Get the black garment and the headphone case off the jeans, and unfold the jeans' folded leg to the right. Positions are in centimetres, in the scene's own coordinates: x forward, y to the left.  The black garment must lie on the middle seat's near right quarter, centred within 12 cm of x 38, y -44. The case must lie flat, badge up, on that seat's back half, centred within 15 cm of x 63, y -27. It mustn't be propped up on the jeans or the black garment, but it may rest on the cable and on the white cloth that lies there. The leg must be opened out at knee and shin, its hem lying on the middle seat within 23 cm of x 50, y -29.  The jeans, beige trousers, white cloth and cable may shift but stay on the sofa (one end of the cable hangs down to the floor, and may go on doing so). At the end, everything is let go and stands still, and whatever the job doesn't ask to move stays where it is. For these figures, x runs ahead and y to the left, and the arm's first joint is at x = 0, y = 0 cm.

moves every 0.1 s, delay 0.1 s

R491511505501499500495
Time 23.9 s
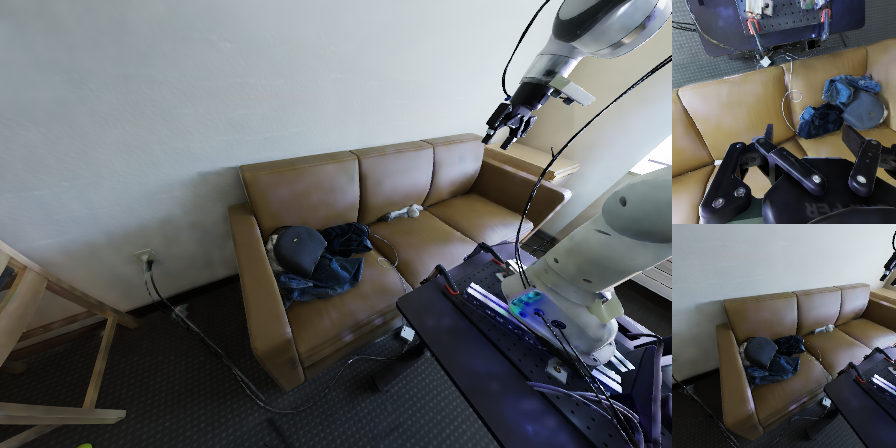C542 R625552402477597489406475477090e652457294

R482522510502498499495
R474532515504498499500
R477528513503498499500
R476530513503499500500
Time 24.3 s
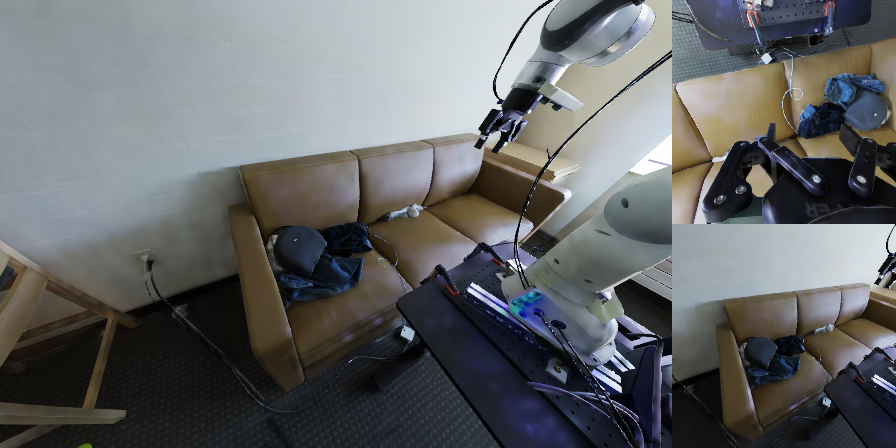C542 R620558405479597490406478473085e651456298

R475531515504499500500
R471534518505499500500
R477527513503499500500
R476528514503499500491
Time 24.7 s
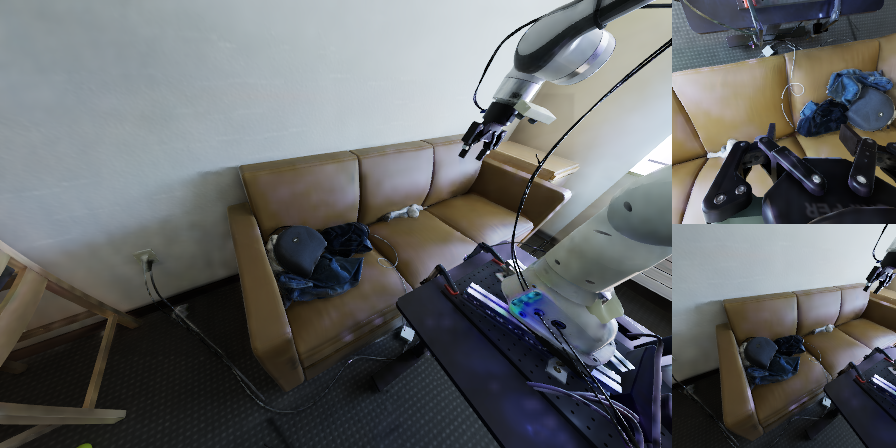C542 R613567408481598493407480470085e648455305

R475530516504499500491
R471533518505499500493
R477527513503499500500
R477529513503499500495
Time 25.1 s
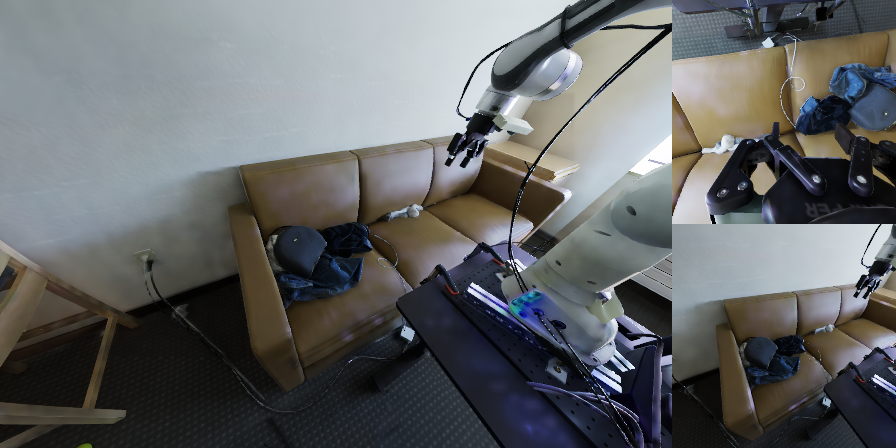C542 R606575412482598496407482468075e644454313

R476530516504499500495
R472533519505498500500
R478526515504498500500
R477528516503498500495
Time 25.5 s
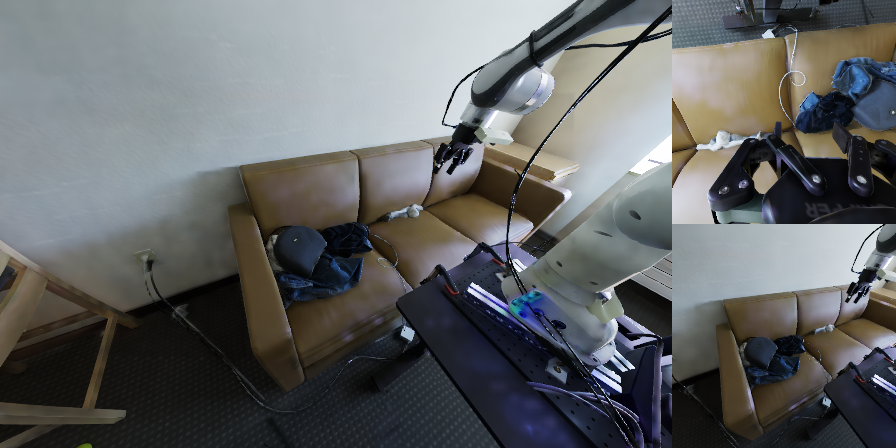C542 R600584415483599499407484467070e638455321

R475529519504497500495
R471532523505497500500
R477526519504497500500
R476528520503497500500
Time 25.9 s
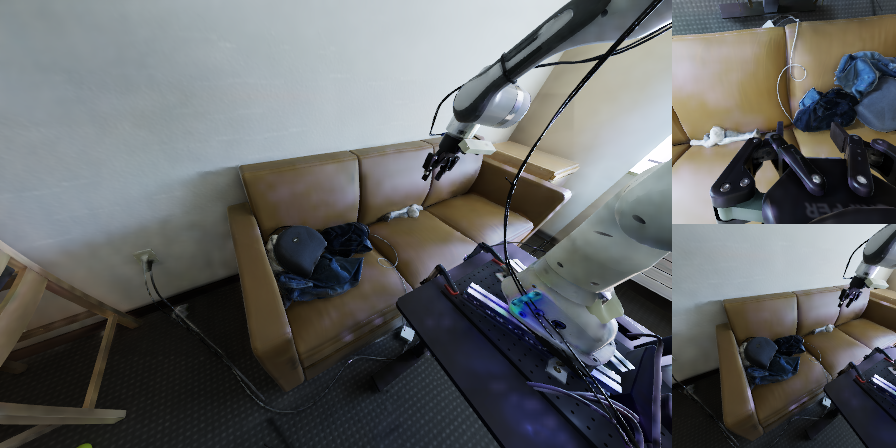C542 R593592419484599502408486464065e632456329

R475530522504497500500
R471533525505497500500
R477526520504498500500
R476529520504497499491
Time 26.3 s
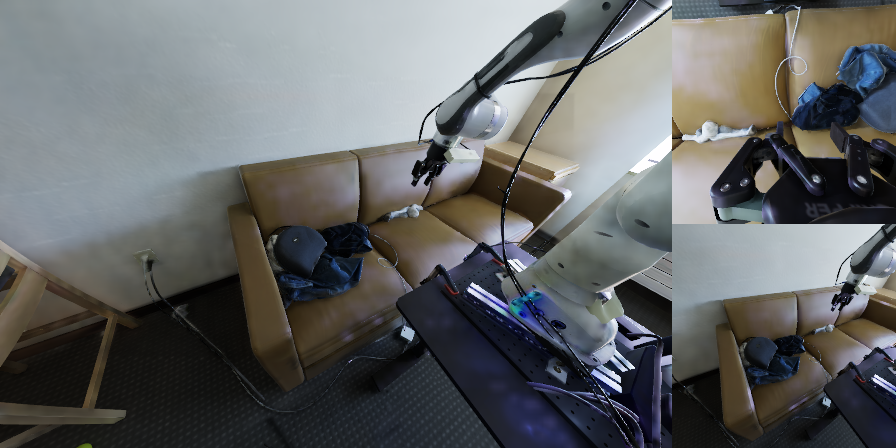C542 R586601423485599504408487462065e625459337

R474530522504497500491
R471533524505497500494
R477526520504498500500
R476529521504497499486
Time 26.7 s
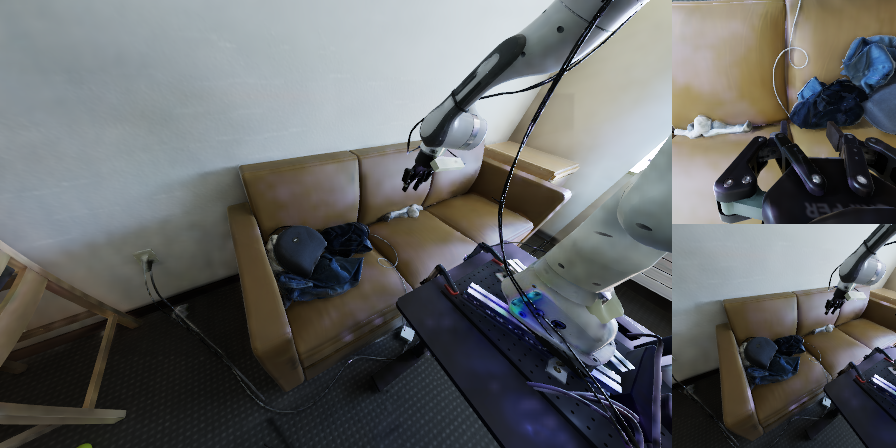C542 R580609426486599507409490459056e617464345

R474531522504497500486
R470534524505497500490
R476527520504498500500
R476530521504498500500
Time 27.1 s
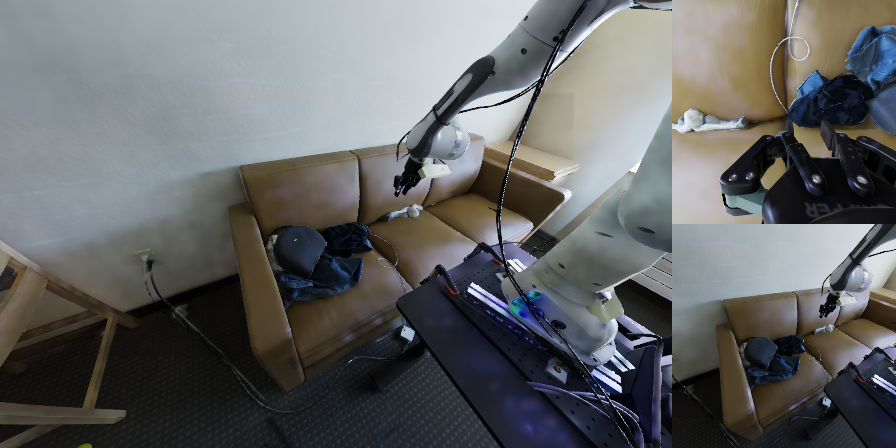C542 R573618430487599509410492457043e611470352

R475531522505498500500
R471535524506497500500
R477528520505498500500
R476531520504498500500
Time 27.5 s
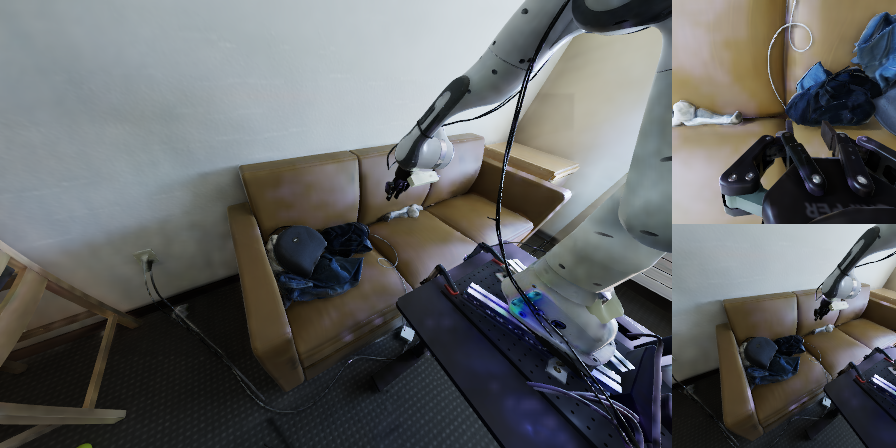C542 R567626434487598513412494454043e605477358

R475533521504499500500
R473536523504499500500
R478529519504500500500
R478532519503501500500
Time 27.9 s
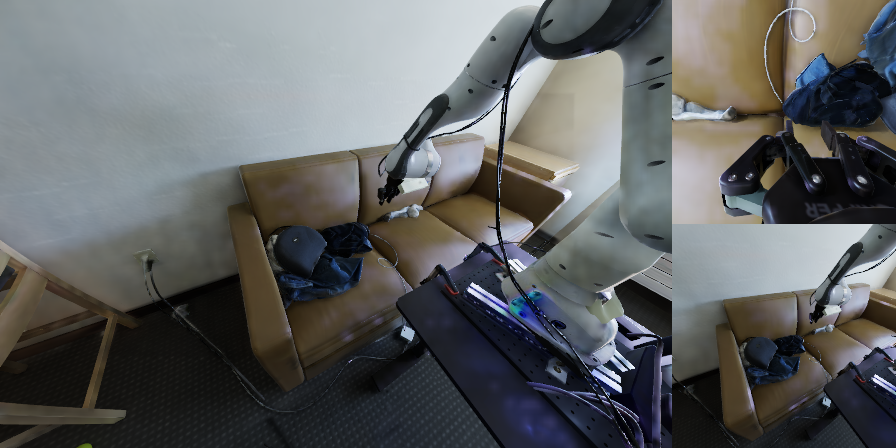C542 R561635438488598514413497451043e599485363

R477535520
R475539522
R480531520
R480534520
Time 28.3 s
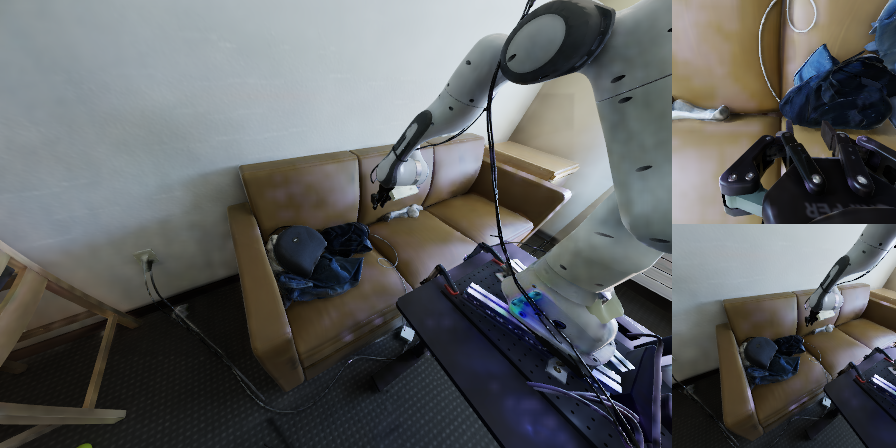C542 R556645441489598515413497451043e594494367

R479536520
R478538520
R481532518
R483530517
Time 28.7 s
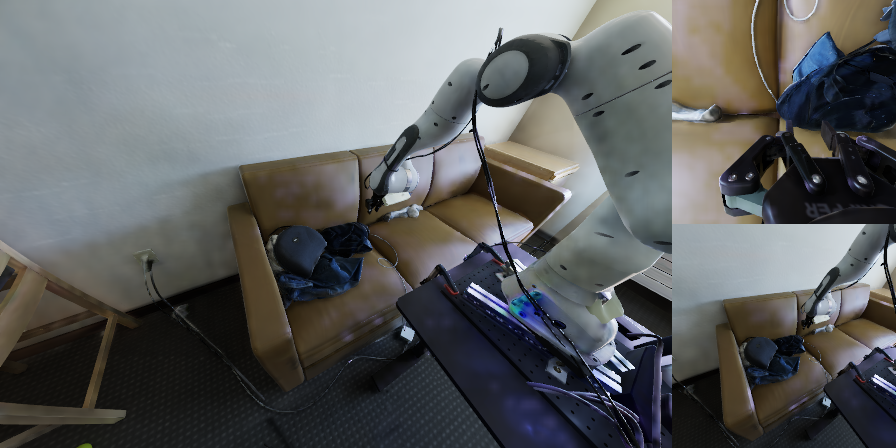C542 R552655444489598515413497451043e590504370

R484526516
R485522515
R486520513
R488517511
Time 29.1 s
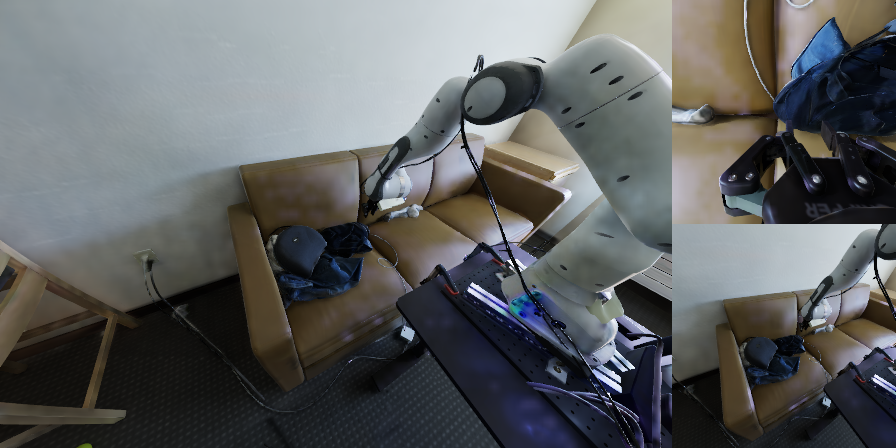C542 R549662447489598516412497452043e588512372

R490514510
R491511509
R492510508
R492509507
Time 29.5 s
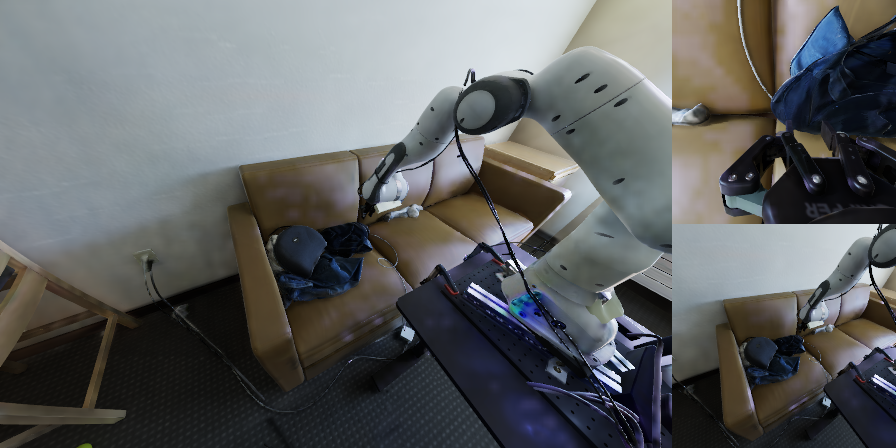C542 R547666448488598516412497452043e587516373

R492509507
R493507506
R495505505
R496502504
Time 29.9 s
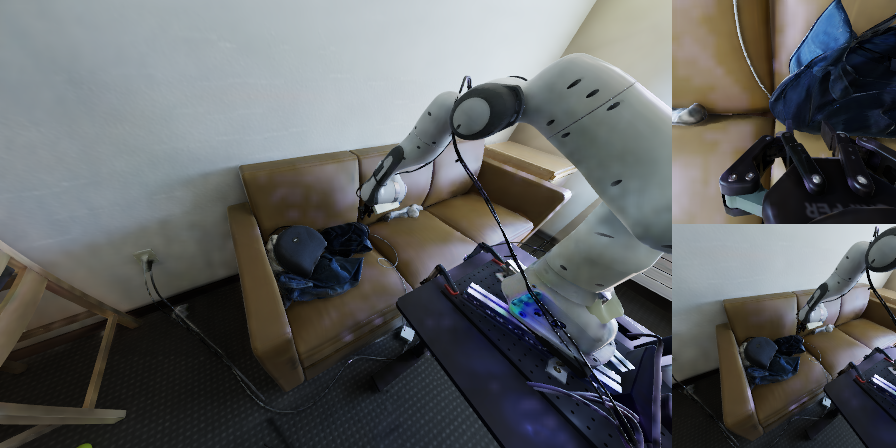C542 R546668449488598517412497452043e587519373

R497501503
R497500503
R497500503
R498500502
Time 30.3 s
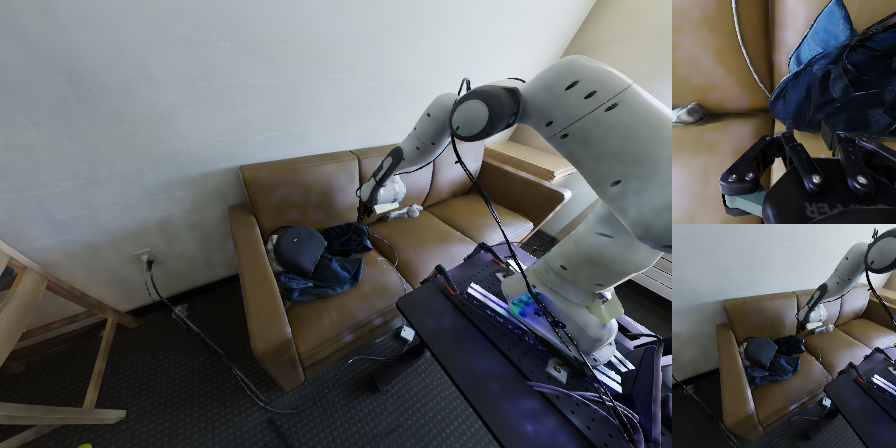C542 R545668450488598517412497452043e586520373

hold
hold
hold
hold
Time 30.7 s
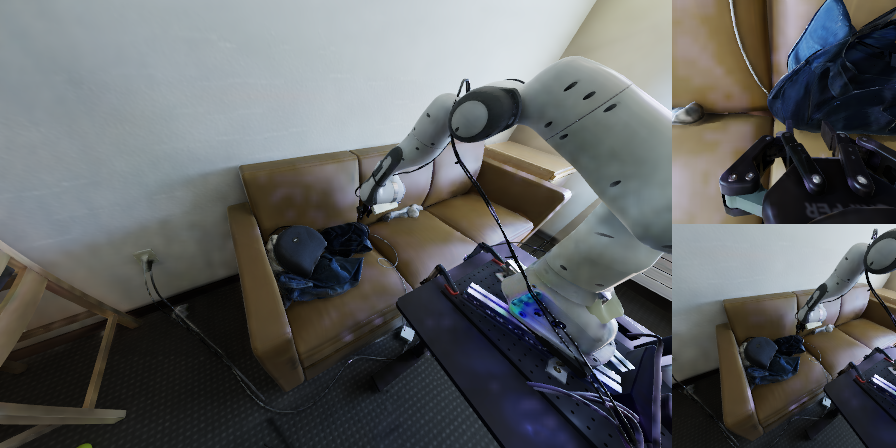C542 R545668450487598517412497453043e586520373

hold
hold
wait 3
R497514504
R494527509
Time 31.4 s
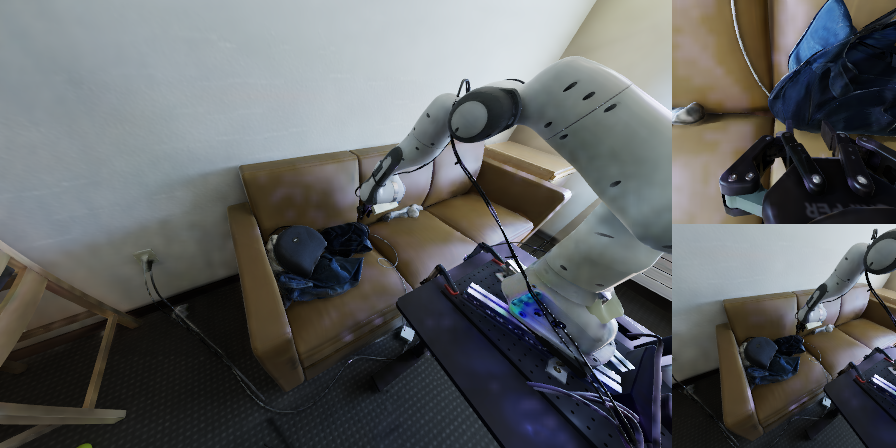C542 R545668450488598516412497452043e586522373

R492540513
R490546516
R492538515
R491535515
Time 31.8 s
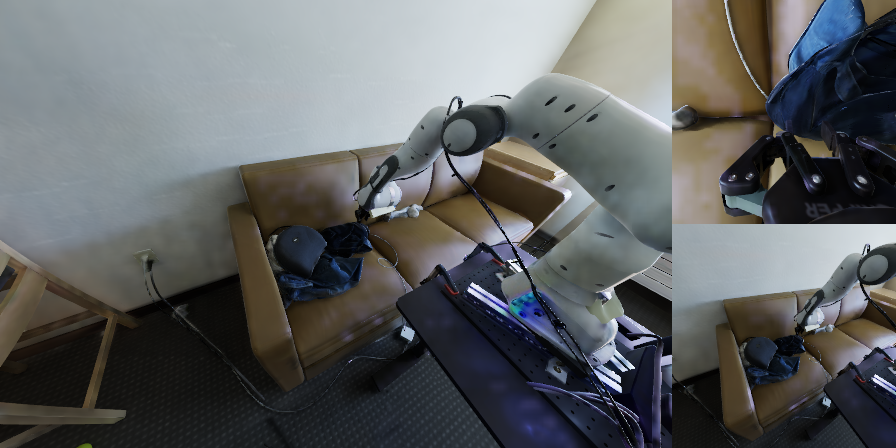C542 R543679452489598516412498452043e586531374

R491529514
R492523513
R493521511
R494519510
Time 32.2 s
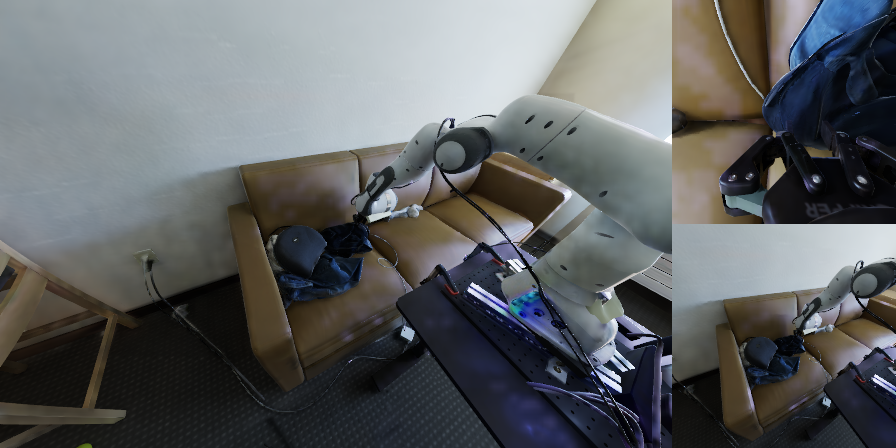C542 R542686455489598516412498452043e586540374

R495517508
R497512507
R497510506
R498510506
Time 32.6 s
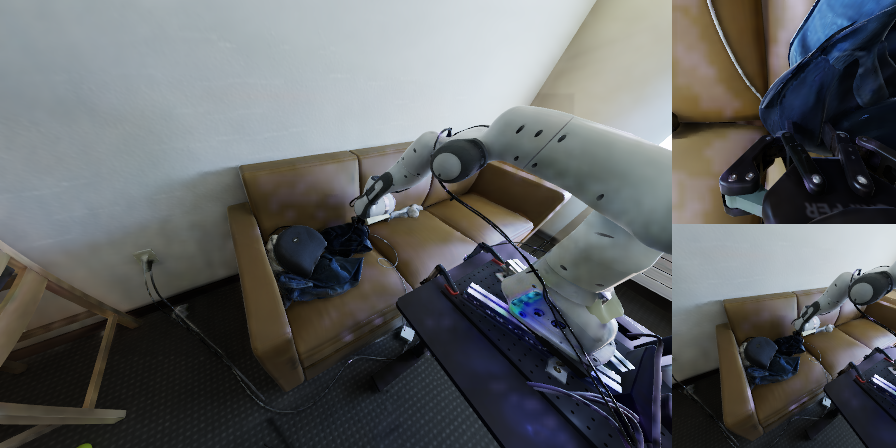C542 R541690456489598516412498452043e586546374

R498510506
R498511506
R499510505
R500509504
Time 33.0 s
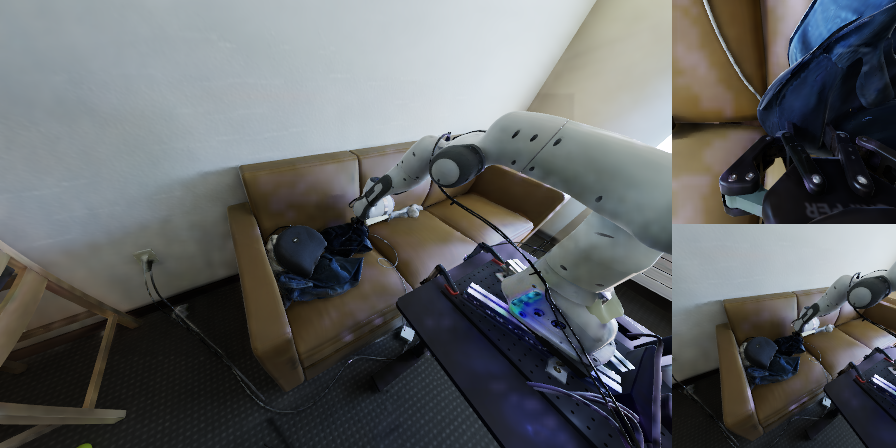C542 R540692457489598516412498452043e586549374

R500508503
R501507502
R501507502
R501507501
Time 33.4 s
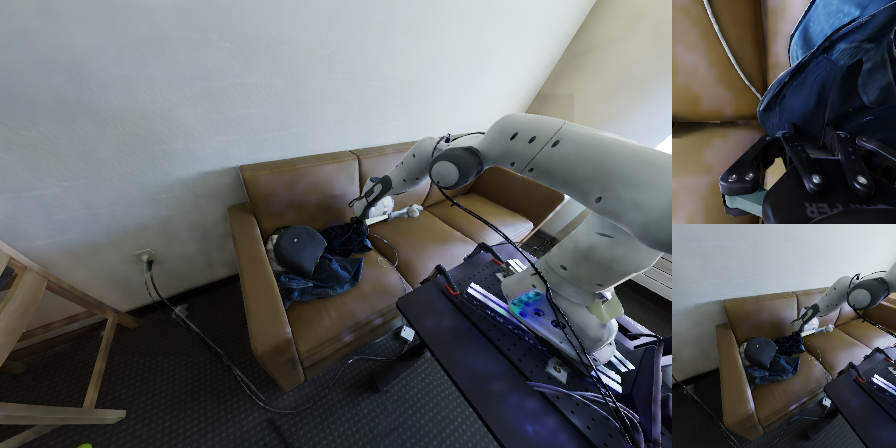C542 R540692457489598517412498452043e587550374

R501507501
R501506501
R501506500
R502506500
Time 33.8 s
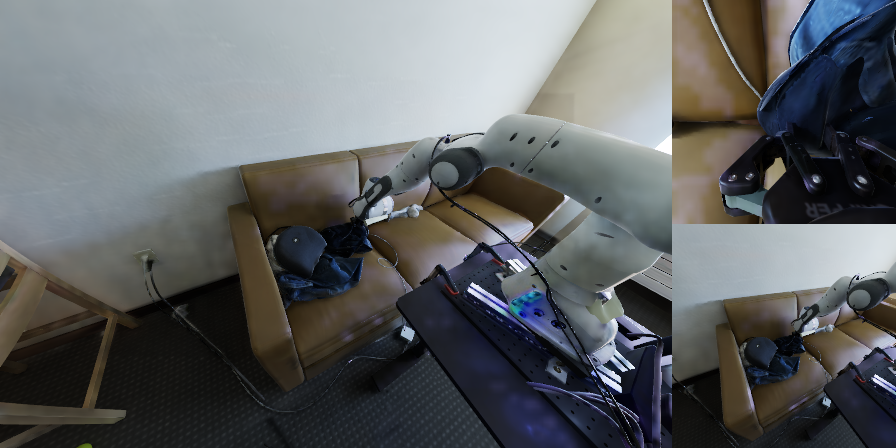C542 R540692457489598517412498452043e587550374

R502506500
R502506500
R502506500
R502506500
R502506500500501502460
R502506500500501502460
R502506500500501501461
R506507500500501501470
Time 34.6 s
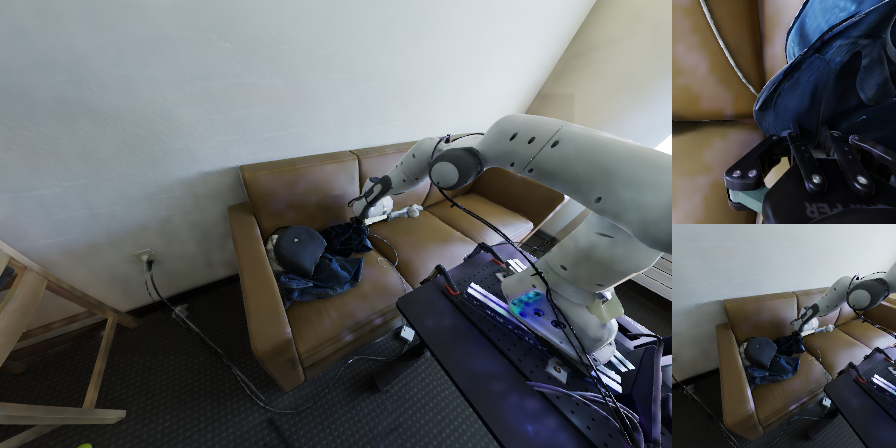C542 R539692458488598517412497452021e587550374

R506509499500500501479
R502507497500500501488
R501506497500500501491
R501506497500500501492
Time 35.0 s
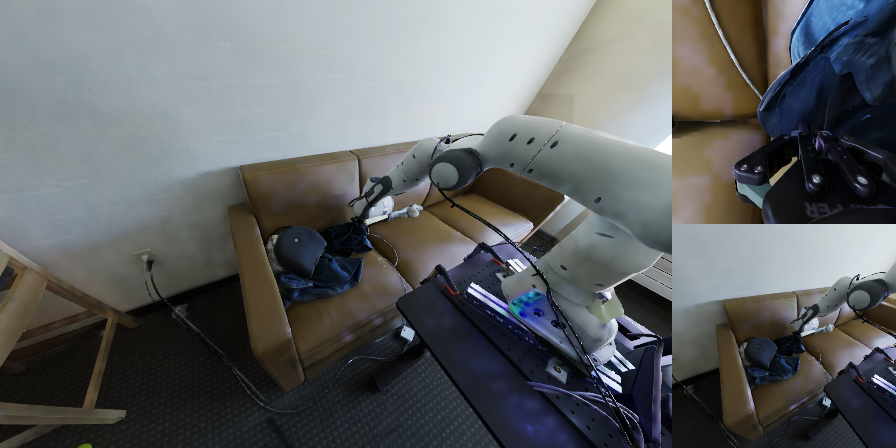C542 R540692458488598517412498453008e587550374

R501506497500500501492
R501506497
R501506497
R501506497
R501506497
R501506497
R501506497
R501506497
R501506496
R501506496
R501506496
R501506496
R501506496
R501506496
R501506496
R501506496
R501506496
R501506496
R506492496
R510478495
R515464494
R519451493
R523440493
R527433494
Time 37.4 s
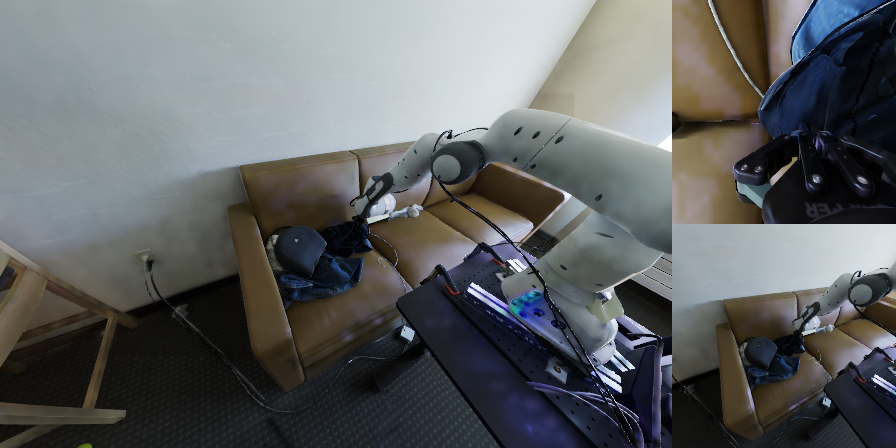C542 R542687457487598517411497454009e587543375

R538423493
R537436496
R546429496
R552423497
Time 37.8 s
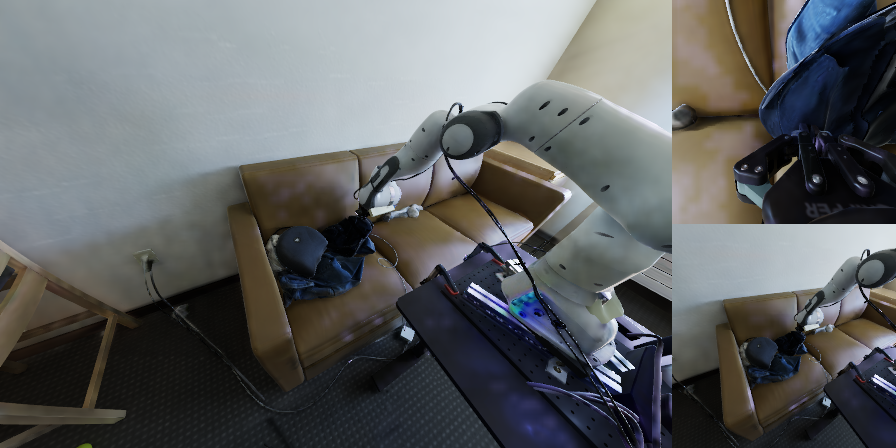C542 R546675455487598515411496454008e589528377

R545434499
R550427498
R551423492
R539438487
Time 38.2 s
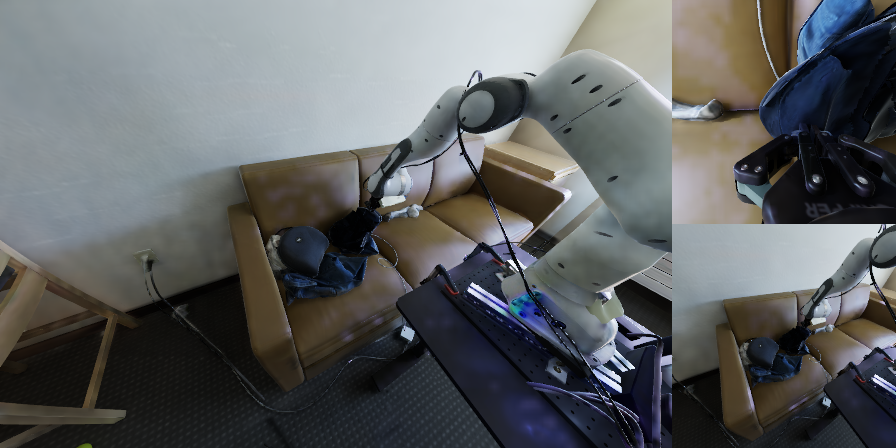C542 R558660458488598517411497454008e594513377

R539434482
R540430479
R544422478
R536435481
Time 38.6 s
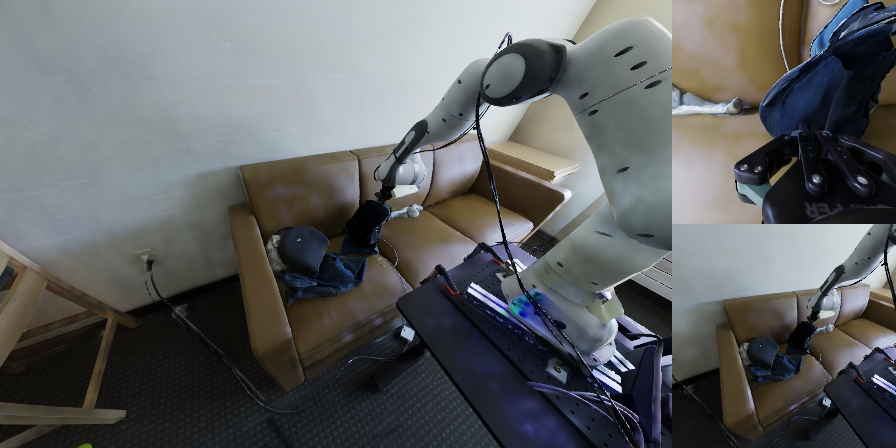C542 R568646457488598517411497454008e600500375

R525450482
R514467482
R506479483
R503483486
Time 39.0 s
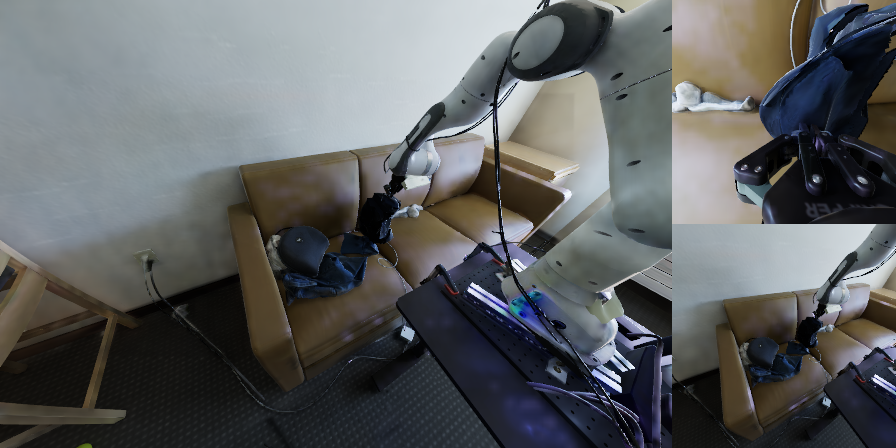C542 R574638455488598517411498454008e605491372

R502483489
R502482493
R502484496
R501488499
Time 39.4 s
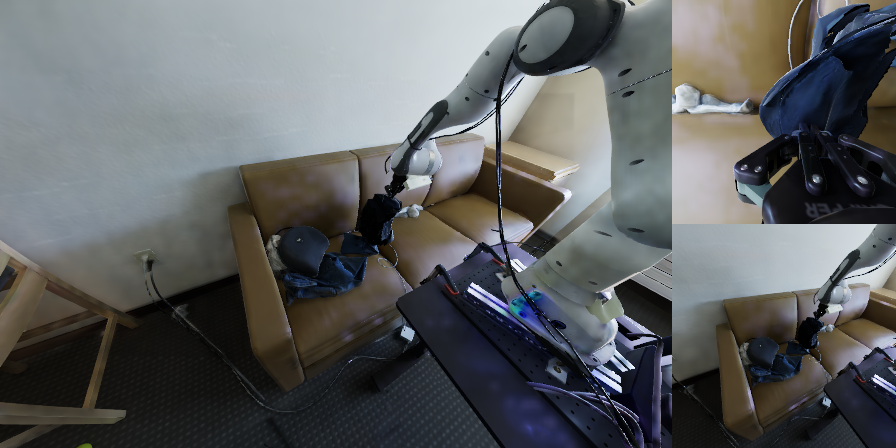C542 R574635453488598517412497453008e606488370

R501494500
hold
R500503501
R499504502
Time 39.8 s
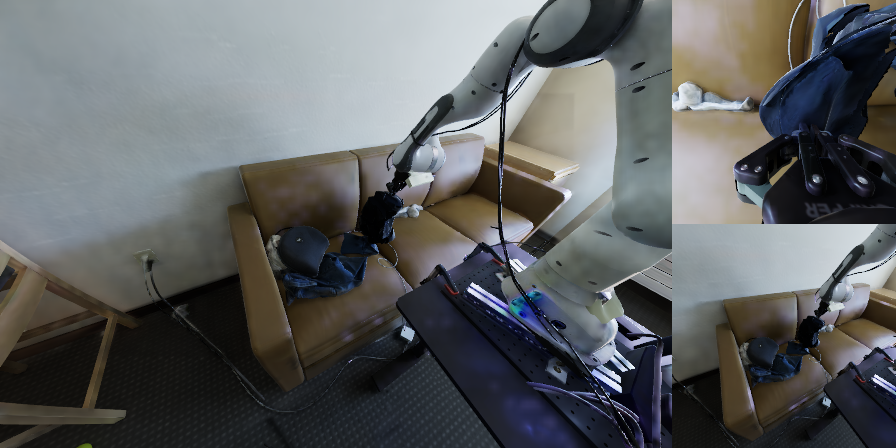C542 R574633452487598517412497452008e607486369

R499504502
R498504503
R498504503
R499504503
R499503503
R499503503
R498502504
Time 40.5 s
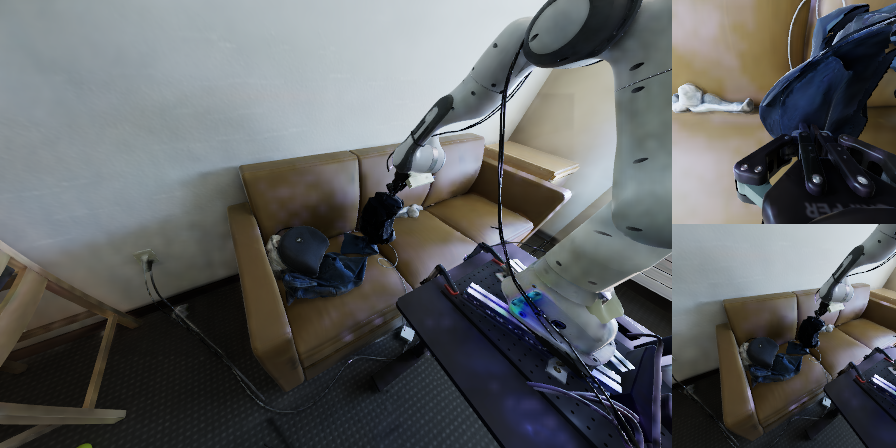C542 R574633452488598517412497452008e607486369

R498501504
R498500503
R499500502
hold
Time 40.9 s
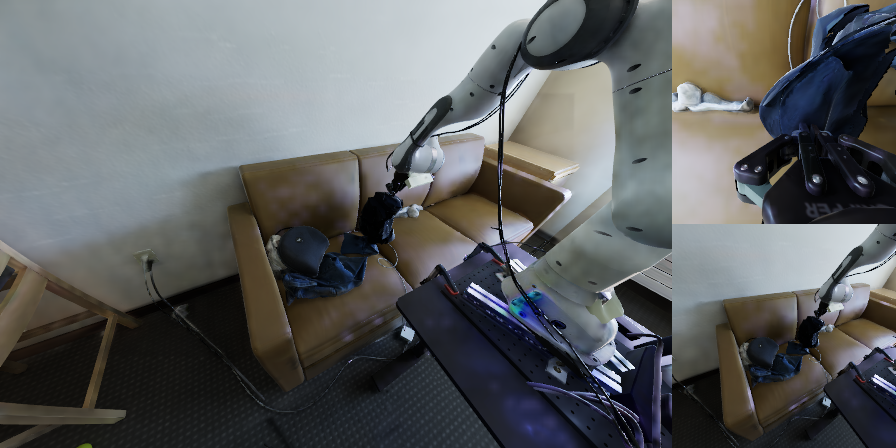C542 R574634453487598517412497452008e606487369

hold
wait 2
R515499499
R530498499499500499493
R544497498
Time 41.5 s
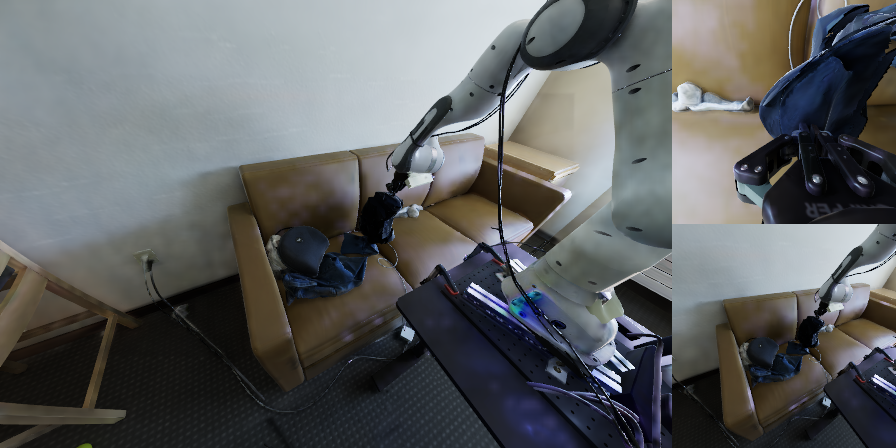C542 R576634454488598517412497453008e608487370

R539496495
R540494492500498499493
R540491489
R543488488500498499493
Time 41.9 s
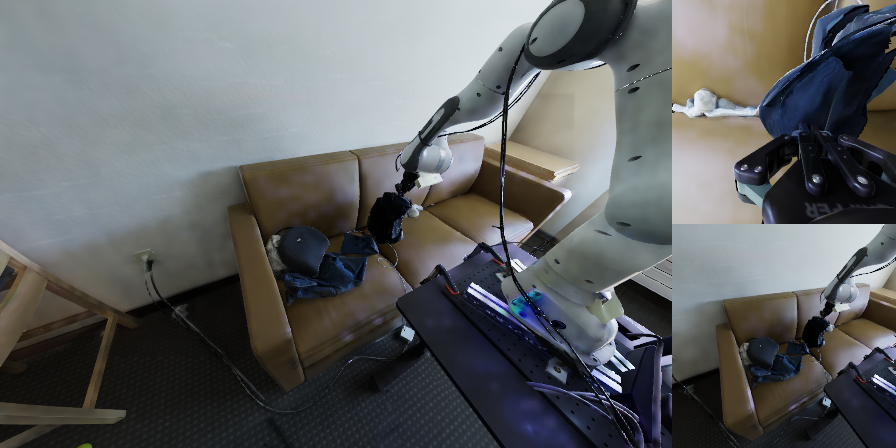C542 R589635455489598516412498453008e613486372

R534487488
R536487489501498499493
R538487489502498498493
R543487488502498498493
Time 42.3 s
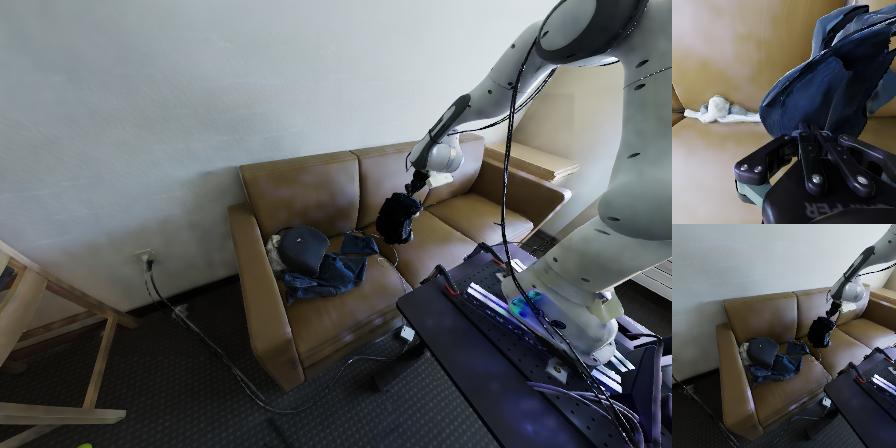C542 R600634454490598515412498453008e619485373

R535488489502498498493
R537488490502498498493
R538488491502497498493
R543488491502497498493
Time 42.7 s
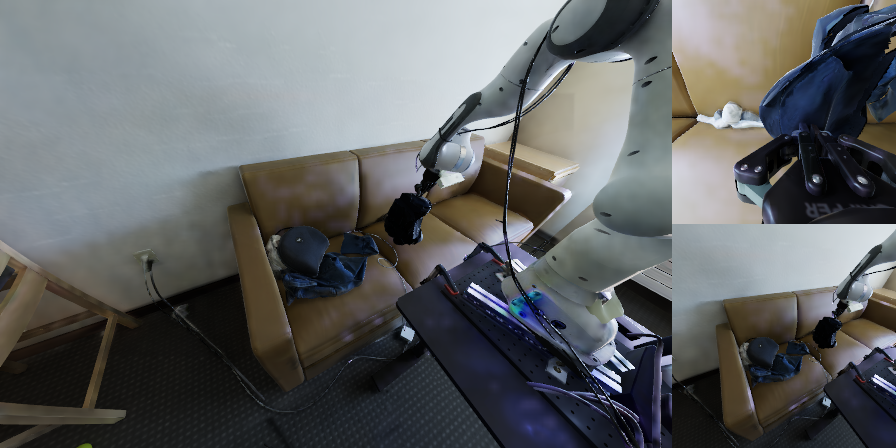C542 R612634454491599515412499453008e624483372

R535489491502497499493
R538490489502497498493
R540491488502497498493
R544491488502497497493
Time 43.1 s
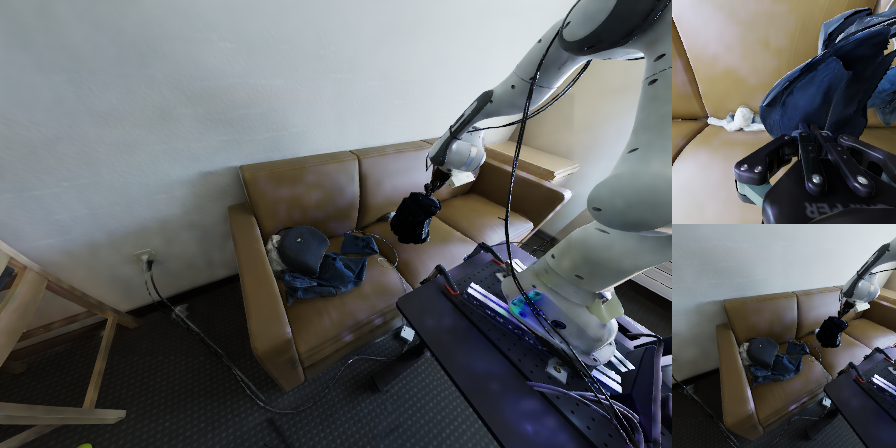C542 R624632454491598515412499452008e630481372

R535491489502497497493
R537493489502497497493
R538494489502497497493
R543496489502497497493
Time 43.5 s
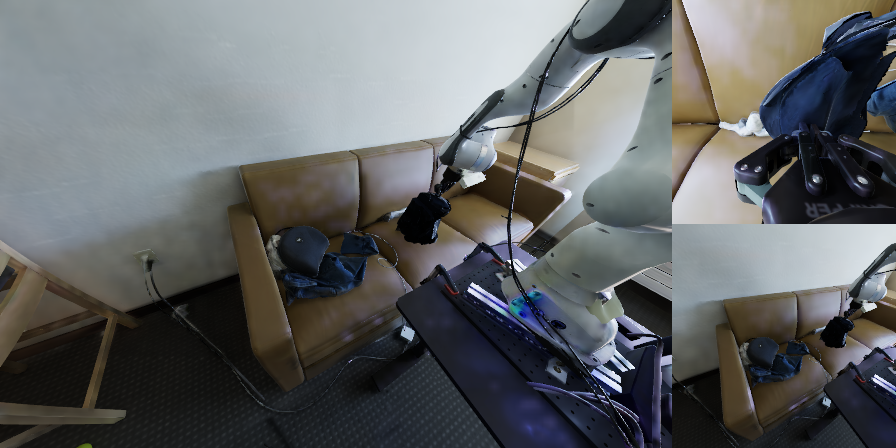C542 R635632453492599515412500452008e636481372

R535496490502497497493
R537498490502497497493
R538501491502496497493
R538503491502496497493
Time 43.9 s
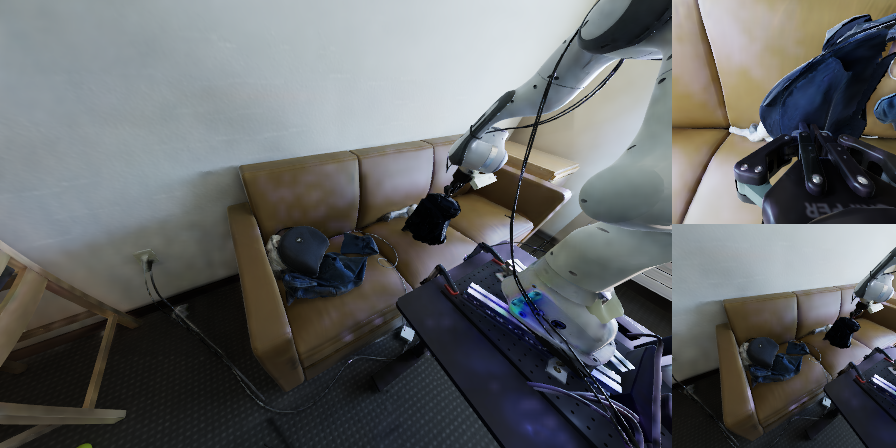C542 R647632453493599515413501451008e642481372

R542507492502496497493
R544512492502496497493
R541514494502496497493
R541517497502496497493
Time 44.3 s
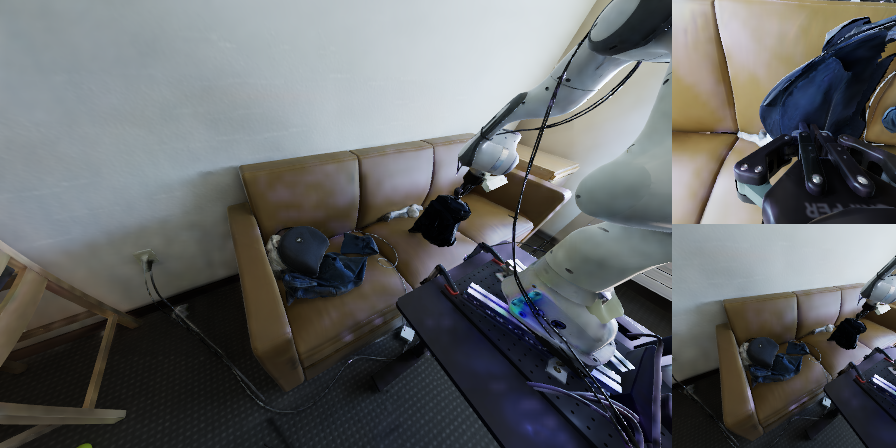C542 R660634450494599515413502450008e649482372

R541519501502496497493
R539519503502496498493
R540520507502496498493
R541521511502497498493
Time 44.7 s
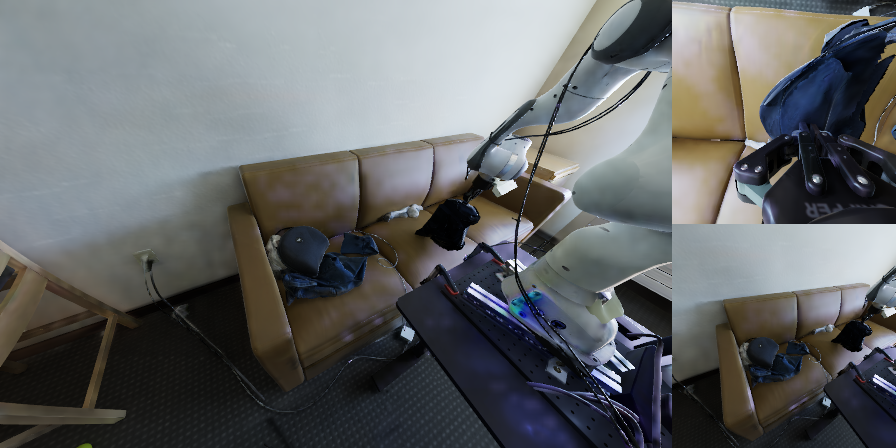C542 R672639449494599515414503449008e656486374

R539520513502497498493
R539521516502497498493
R538522519501497498493
R535522519501497499493
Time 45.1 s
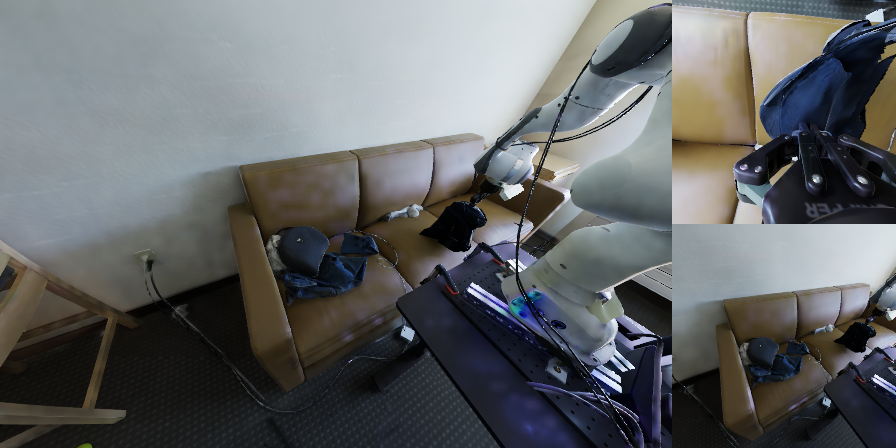C542 R685644453495598517414505449008e663492376

R535524521
R536525522
R534524522
R535526523
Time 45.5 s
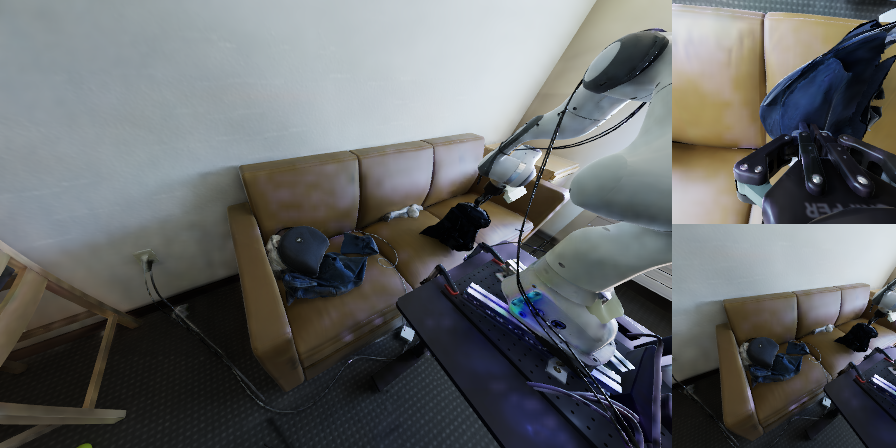C542 R696649458495598517414505448008e669500378

R536527524
R533526522
R534528523500498498493
R534531524501498497493
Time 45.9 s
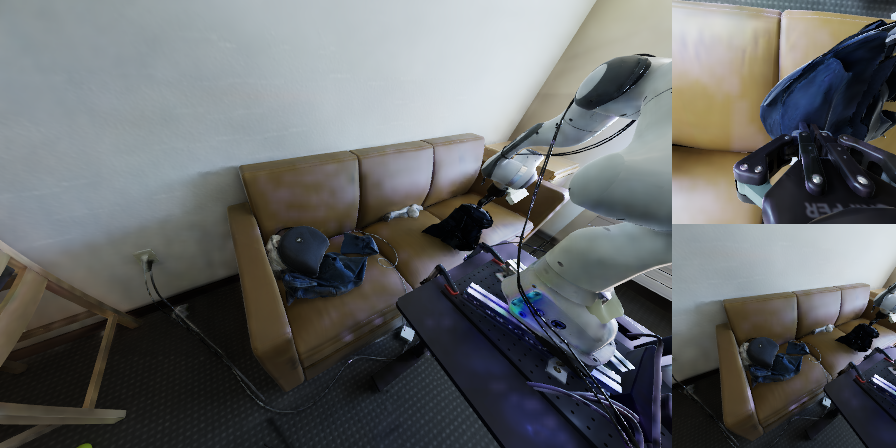C542 R706655463494598518414504448008e674509380

R530529522501498497493
R530532523501498496493
R531534524501498496493
R527532522501498497493
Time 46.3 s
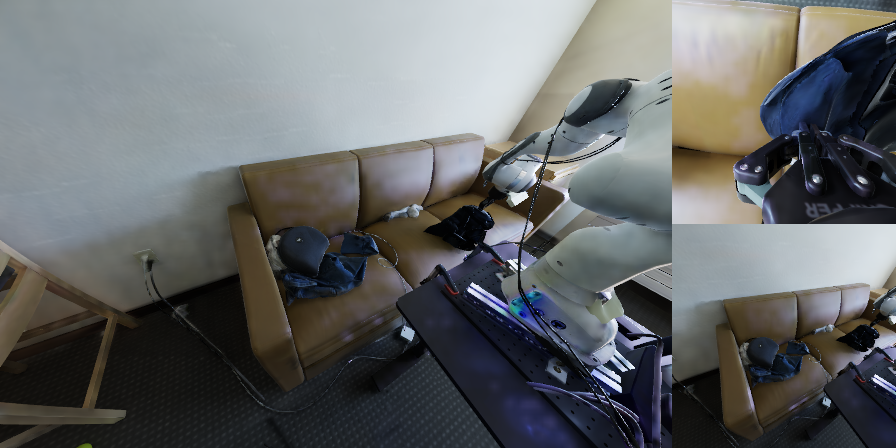C542 R714662469496598519414507449008e677520382

R526534520501498497493
R525535519501498497493
R519528514500497497493
R516528512500497497493
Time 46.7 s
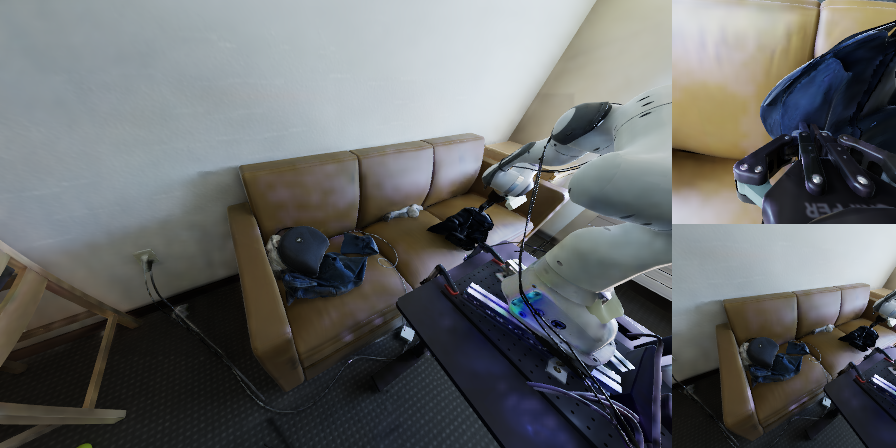C542 R721669474497598521414508449008e679531382

R513527510499497497493
R511526508499498498493
R508521506499498498493
R506520504499498497493
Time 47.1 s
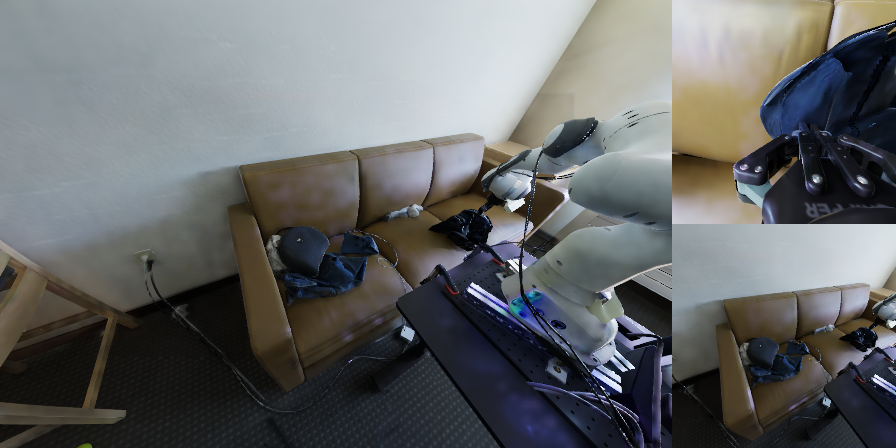C542 R724675476497598521414508449008e679540382

R505518503499497497493
R505517503499497497493
R505517502498497498493
R505516501498497498493
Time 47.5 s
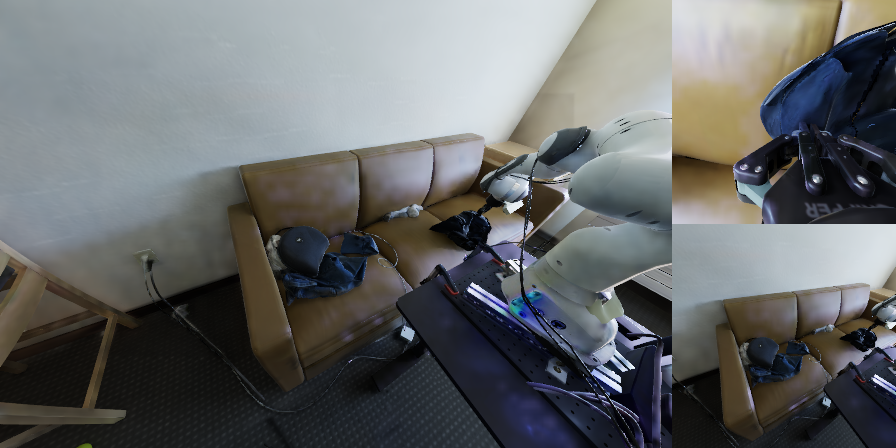C542 R725678477497598522414508449008e679545382

R505516501498498497493
R504515500499498497493
R503513500499498497493
R503510499498497497493
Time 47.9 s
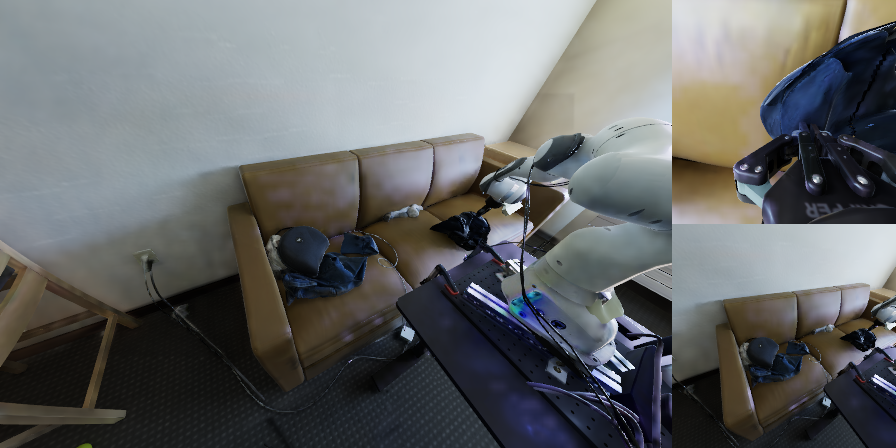C542 R726680478496597522414508449008e679549381

R502508499498497497493
R501507498498497497493
R501506498498498497493
R501506498498498497493
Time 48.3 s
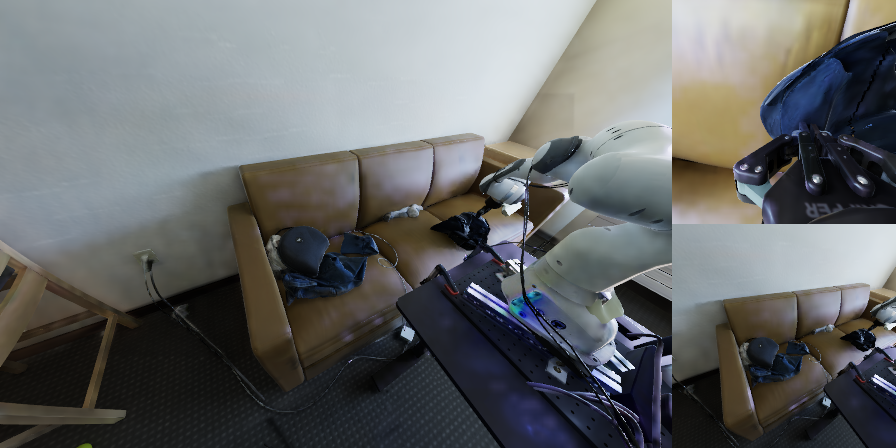C542 R726681478497598522415508449008e679551381

R501506498498498497493
R501506498
R501505497
R501504497
